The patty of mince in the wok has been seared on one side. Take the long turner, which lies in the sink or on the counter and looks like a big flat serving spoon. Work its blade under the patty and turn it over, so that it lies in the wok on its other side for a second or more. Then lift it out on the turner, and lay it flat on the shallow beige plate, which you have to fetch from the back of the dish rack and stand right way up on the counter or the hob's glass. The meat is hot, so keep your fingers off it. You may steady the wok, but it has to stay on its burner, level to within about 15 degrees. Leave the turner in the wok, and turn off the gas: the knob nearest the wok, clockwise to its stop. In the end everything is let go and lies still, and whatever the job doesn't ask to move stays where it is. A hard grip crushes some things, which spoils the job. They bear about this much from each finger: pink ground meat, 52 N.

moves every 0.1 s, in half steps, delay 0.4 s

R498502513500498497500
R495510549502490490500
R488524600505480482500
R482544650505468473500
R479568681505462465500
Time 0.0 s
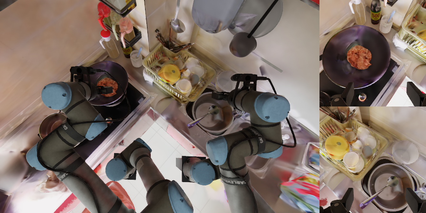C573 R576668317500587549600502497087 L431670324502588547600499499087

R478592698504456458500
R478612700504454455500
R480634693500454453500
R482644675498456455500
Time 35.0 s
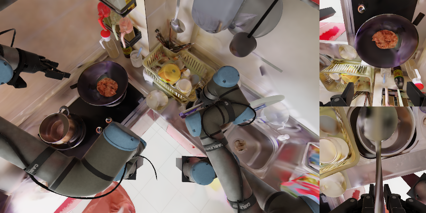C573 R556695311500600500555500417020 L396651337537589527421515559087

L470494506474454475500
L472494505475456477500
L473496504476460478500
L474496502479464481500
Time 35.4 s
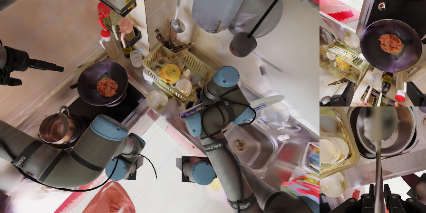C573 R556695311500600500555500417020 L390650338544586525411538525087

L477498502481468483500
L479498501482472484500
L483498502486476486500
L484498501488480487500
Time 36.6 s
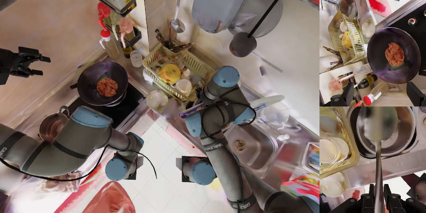C573 R556695311500600500555500417020 L380648339555580525428560466087

R488494508501502501490
R457482530500502506490
R408464566501504513490
R355448597500506520490
R306440619498508524490
R262440630495508527490
R224448628492508530490
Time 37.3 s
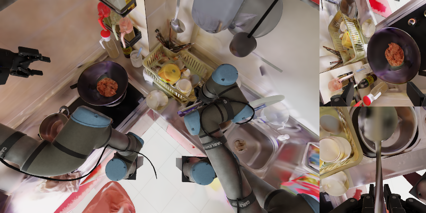C573 R554694313499600500555500416020 L380649339555580525428560466087

R313470579494506520490
R298478569491506520490
R261488562487506521490
R287488554490504521490
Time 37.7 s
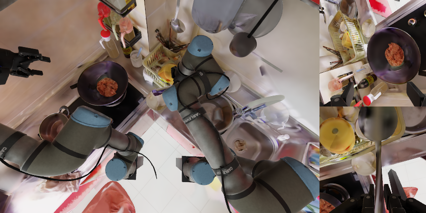C573 R516683336483599499550507414020 L380649339555580525428560466087

R290502532487502518490
R270510520485502519490
R294506516485502517490
R318518500486502514490
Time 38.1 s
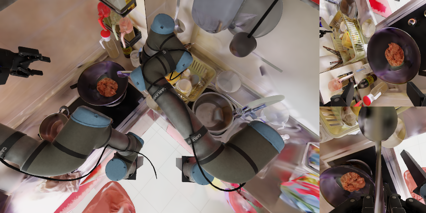C573 R480679349471596494546509411020 L380649339555580525428560466087

R316524487484500512490
R276532476483500517490
R335530472484500512490
R400518479490500507490
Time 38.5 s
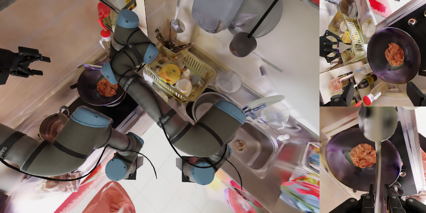C573 R439680354460590486543505410020 L380649339555580525428560466087

R456506489494500503490
R487500495
hold
hold
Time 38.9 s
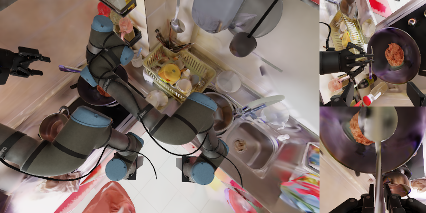C573 R406685351452585478543500410020 L380649339555580525428560466087

hold
L506510503500500500460
L514518506500502500460
L520524509500502500460
L520522509501500501460
